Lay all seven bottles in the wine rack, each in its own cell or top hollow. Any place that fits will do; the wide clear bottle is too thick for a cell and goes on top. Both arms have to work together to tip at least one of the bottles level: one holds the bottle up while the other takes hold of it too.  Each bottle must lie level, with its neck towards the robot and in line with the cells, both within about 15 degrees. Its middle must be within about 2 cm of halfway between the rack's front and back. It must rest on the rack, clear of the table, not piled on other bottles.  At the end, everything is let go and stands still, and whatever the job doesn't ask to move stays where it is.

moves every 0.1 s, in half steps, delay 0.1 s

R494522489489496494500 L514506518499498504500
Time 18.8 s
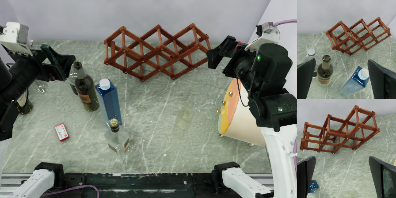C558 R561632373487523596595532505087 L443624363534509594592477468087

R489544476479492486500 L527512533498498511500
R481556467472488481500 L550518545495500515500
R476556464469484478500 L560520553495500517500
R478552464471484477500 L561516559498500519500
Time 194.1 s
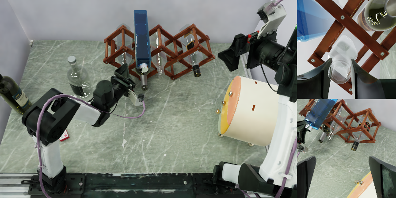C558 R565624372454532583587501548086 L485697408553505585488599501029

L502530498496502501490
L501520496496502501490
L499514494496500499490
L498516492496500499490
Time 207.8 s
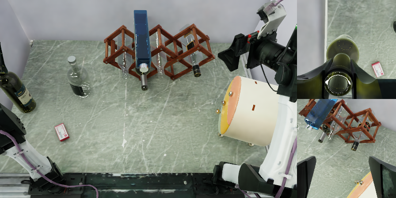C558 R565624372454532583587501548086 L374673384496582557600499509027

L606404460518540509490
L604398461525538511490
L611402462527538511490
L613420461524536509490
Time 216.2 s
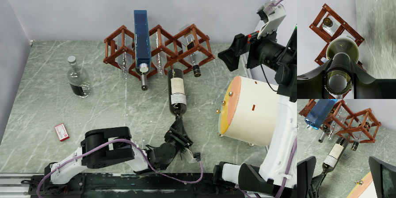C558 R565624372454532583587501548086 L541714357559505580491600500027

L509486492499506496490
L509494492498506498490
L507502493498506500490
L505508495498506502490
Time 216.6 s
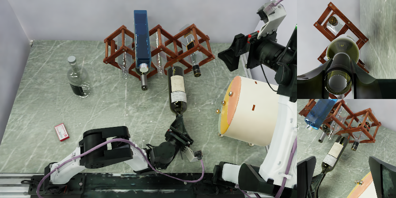C558 R565624372454532583587501548086 L541711357559503581494600501027

L505512497498504502490
L504512497
L502512498
L500512498
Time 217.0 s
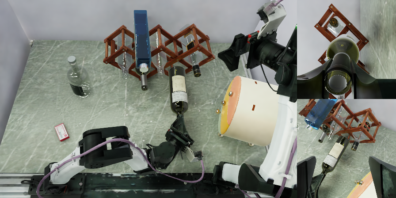C558 R565624372454532583587501548086 L542710357560502580495600501027

L498512500
L498510500
L498510500
L498510500
L497516507
L496522511
L496526513
L497528515
L496532519
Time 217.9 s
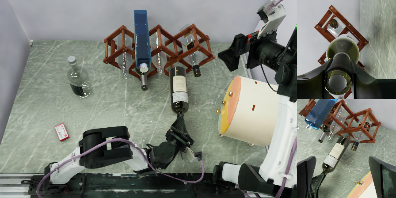C558 R565624372454532583587501548086 L543710357561502579495600501027

L494538522
L494540522499496504490
L497536515
L498526511
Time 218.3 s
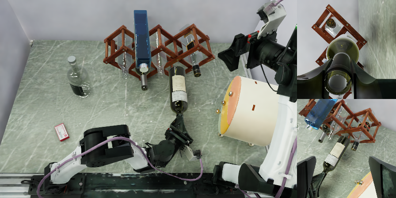C558 R565624372454532583587501548086 L542713359561504579493600500027

L500518508
L500516508
L500516508
L500516508
L502514508
L501508506
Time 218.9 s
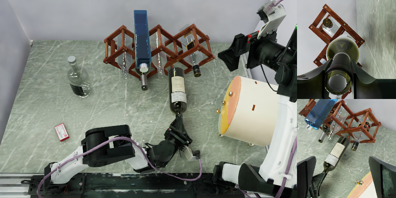C558 R565624372454532583587501548086 L542715359561505579492600500027

L503496504
L502488502501500494490
L502486502
L500492500
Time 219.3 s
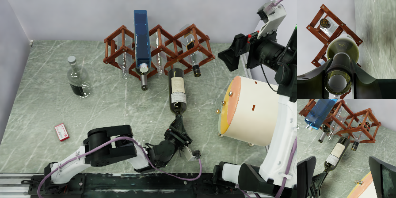C558 R565624372454532583587501548086 L542716360560505579492600500027

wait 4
L498498500
L496496499
L496496501
L496496503
L496496503
L495496503
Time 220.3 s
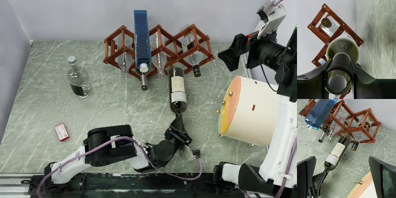C558 R565624372454532583587501548086 L542716360560504580494600500027

L496496503
L498496502
L498496502
L498496502
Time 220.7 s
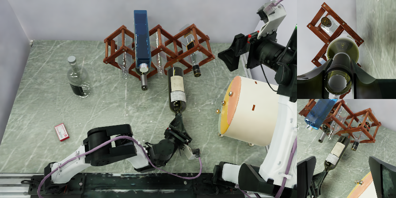C558 R565624372454532583587501548086 L542716361560504580494600500027

L498496502
L498496502
L498496502
L498496502
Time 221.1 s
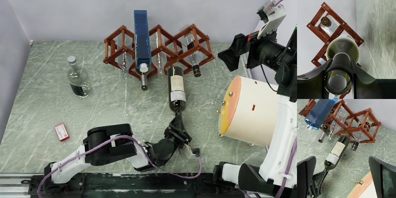C558 R565624372454532583587501548086 L541716362560504580494600500027

L500496502
L498496502
L500496502
L500496502
L501496504
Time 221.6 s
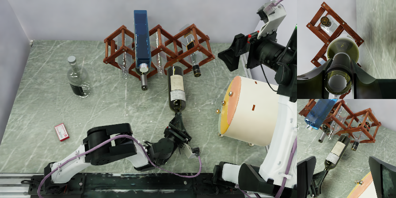C558 R565624372454532583587501548086 L541716362560504580494600500027

L501496504
L501496504
L501496504
L501496504
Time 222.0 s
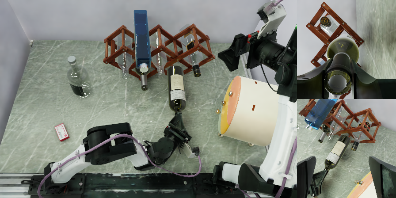C558 R565624372454532583587501548086 L541716363560504580494600500027

L501496504
L501496504
L501496504
L501494504
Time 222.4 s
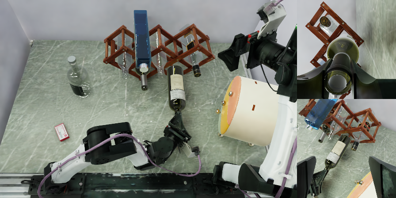C558 R565624372454532583587501548086 L541716363560504580493600500027

L501494504
L501494504
L501494504
L501494506
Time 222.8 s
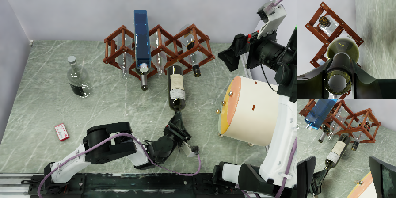C558 R565624372454532583587501548086 L541716364560504580493600500027

L501492506
L503492505
L503492504
L503492504
L503492504
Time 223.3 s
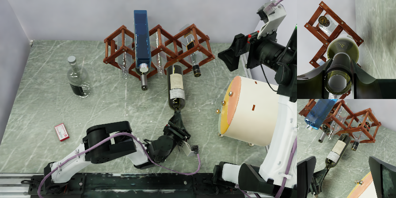C558 R565624372454532583587501548086 L541716364560505580493600499027

L503490505
L503492505
L502492508
L502494510
L501494514
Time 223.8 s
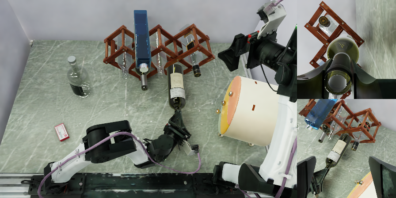C558 R565624372454532583587501548086 L541716365560505580493600500027

L501494516
L500496512
L501498506
L502498502
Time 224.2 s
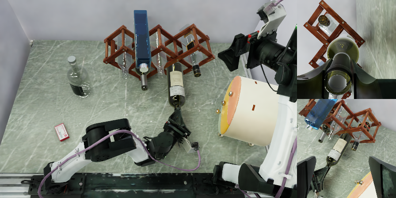C558 R565624372454532583587501548086 L541715368560505580493600499027

L504498499
L504498499
L504498499
hold
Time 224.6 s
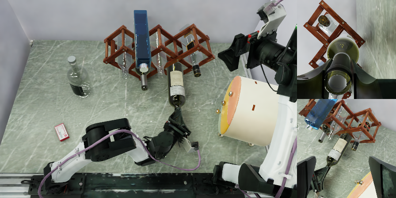C558 R565624372454532583587501548086 L541715368560504580493600499027

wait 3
L504504509500498502490
L510506520
L512506540501496504490
L509512557499494504490
